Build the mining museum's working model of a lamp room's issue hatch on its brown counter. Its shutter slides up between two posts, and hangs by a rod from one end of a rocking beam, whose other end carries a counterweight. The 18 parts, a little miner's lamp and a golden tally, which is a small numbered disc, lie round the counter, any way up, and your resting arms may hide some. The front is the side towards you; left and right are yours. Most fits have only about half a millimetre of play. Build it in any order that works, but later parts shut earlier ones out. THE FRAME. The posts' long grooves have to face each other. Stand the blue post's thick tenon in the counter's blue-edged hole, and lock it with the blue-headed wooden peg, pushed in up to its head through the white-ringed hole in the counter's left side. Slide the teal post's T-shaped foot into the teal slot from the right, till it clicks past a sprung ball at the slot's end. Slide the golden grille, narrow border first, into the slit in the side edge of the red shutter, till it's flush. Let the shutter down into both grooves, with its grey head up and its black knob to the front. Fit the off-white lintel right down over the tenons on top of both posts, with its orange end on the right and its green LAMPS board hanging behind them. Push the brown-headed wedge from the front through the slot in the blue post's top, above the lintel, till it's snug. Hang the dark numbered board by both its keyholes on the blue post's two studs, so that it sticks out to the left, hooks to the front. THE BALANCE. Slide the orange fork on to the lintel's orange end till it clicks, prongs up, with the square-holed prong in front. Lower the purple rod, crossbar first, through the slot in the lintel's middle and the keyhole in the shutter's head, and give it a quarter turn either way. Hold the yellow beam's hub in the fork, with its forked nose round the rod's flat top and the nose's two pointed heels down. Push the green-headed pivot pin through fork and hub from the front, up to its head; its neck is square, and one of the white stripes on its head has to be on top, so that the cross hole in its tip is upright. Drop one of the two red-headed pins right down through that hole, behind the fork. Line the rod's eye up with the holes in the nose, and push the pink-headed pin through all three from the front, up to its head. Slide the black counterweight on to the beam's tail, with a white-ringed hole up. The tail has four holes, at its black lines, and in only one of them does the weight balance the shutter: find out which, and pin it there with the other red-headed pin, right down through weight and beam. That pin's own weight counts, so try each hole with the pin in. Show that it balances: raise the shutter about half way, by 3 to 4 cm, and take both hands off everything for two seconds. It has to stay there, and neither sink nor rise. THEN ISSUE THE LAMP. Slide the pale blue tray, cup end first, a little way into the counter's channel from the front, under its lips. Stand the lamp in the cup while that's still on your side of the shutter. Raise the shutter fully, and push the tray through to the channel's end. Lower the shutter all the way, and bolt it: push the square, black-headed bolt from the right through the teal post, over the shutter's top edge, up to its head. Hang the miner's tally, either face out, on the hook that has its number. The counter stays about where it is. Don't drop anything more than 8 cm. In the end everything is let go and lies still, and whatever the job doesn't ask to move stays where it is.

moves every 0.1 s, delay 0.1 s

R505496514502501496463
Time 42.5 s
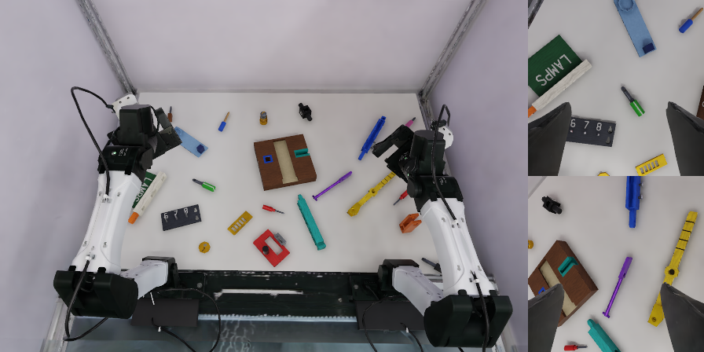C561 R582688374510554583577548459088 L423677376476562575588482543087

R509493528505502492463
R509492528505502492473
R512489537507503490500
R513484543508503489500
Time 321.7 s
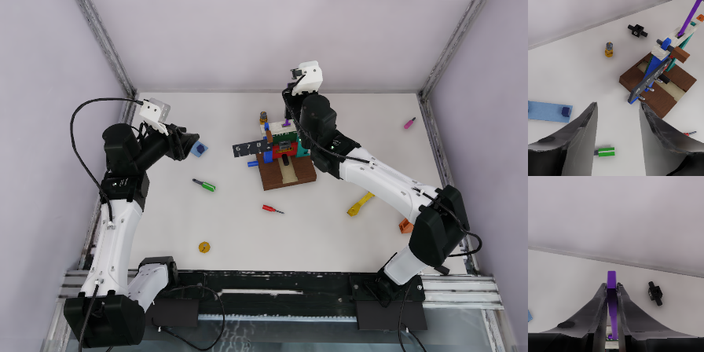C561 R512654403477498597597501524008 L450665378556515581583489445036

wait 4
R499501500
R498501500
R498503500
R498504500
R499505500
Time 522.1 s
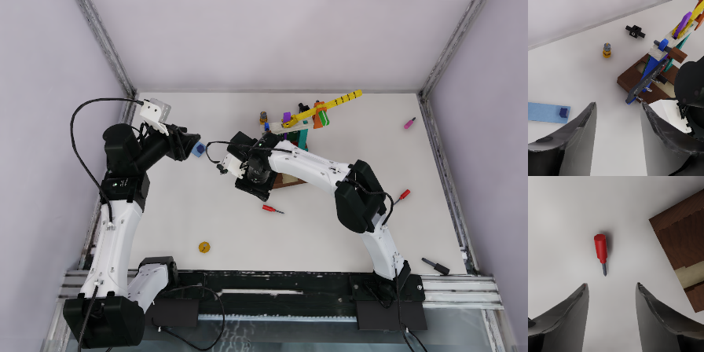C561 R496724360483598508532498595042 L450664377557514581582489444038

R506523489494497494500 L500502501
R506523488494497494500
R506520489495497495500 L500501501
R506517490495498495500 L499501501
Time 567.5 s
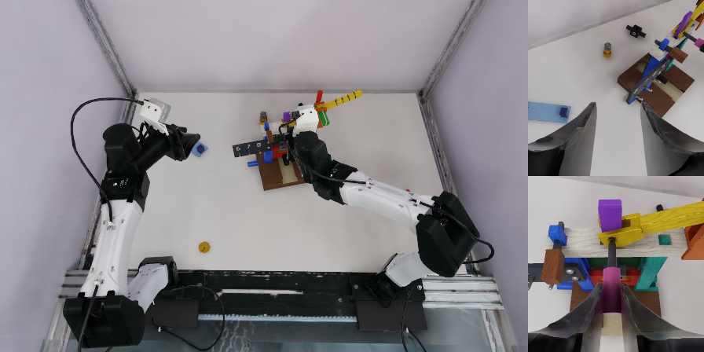C561 R515688389477526594597502524015 L450665378557515581582489444038

hold
R500499502
R499500503
R499500504
R498500505501501501490
R498500506
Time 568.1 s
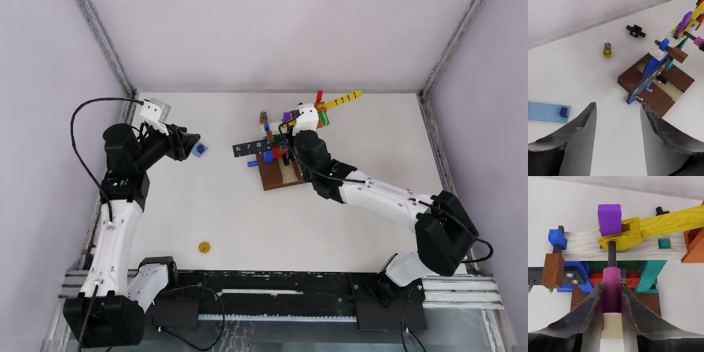C561 R515688390477526594597502523015 L450665378557515581582489444038

R498500508
R499499507
R498499508
R498499507
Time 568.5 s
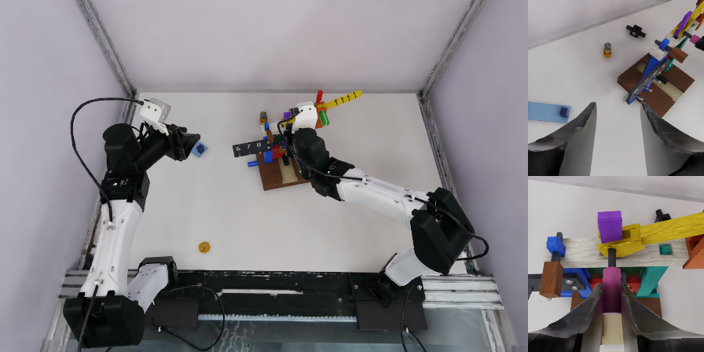C561 R514688393478525594597503522015 L450665378557515581582489444038

R498500507
R498499507
R498499508
R498499507
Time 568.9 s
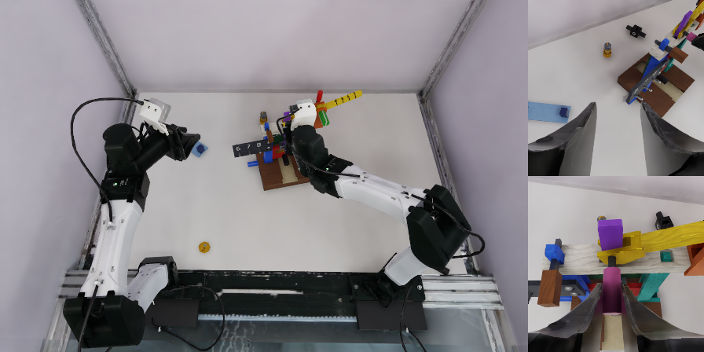C561 R514688395478525594597503522015 L450665378557515581582489444038

R498499508
R498499508
R498499507
R498499505
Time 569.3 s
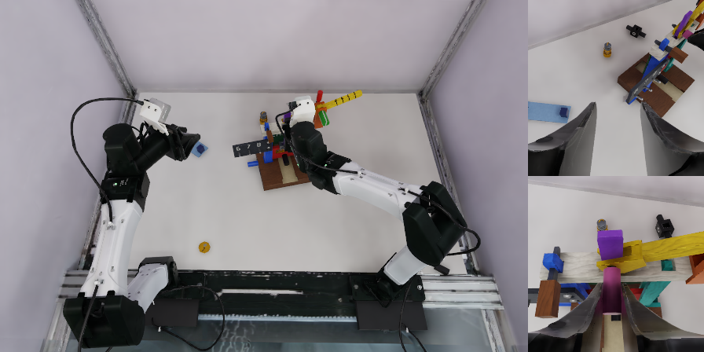C561 R513688397478525594597503522015 L450665378557515581582489444038

R499498503
R499498502
R500498501
R500498500
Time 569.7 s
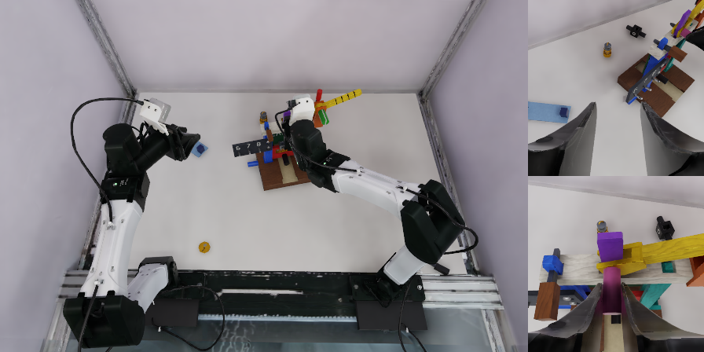C561 R513688398478525594597503522015 L450665378557515581582489444038

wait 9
R500499500500500500523
R500500500500500500523
R500500500500500500521
R501503499
R501503499
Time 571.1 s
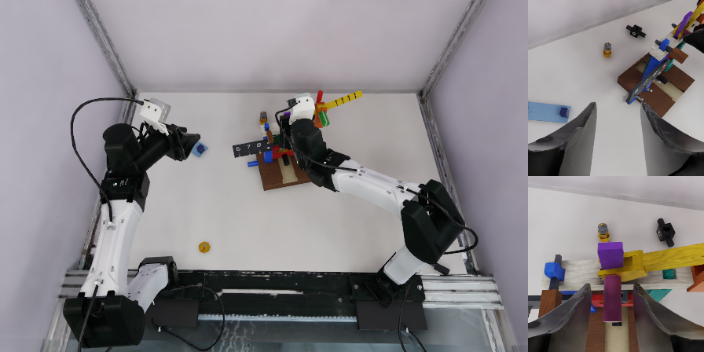C561 R513687399477524594597503523037 L450665378557515581582489444038

R501504499
R501504499
R501503499
R501504499
R501503499
R501503499
R501503499
R501503499
R501503499
R501503499
R501503499
R501503499
R501503499
R500503499
R500502499
hold
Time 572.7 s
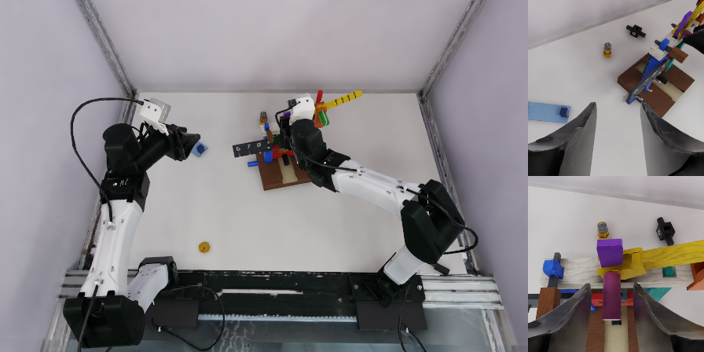C561 R513688398477525594597503523037 L450665378557515581582489444038

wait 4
R501498492499500499500
R503495484498500498500
R510485474500499499500
R518473468502498501500
R531473474504500503500
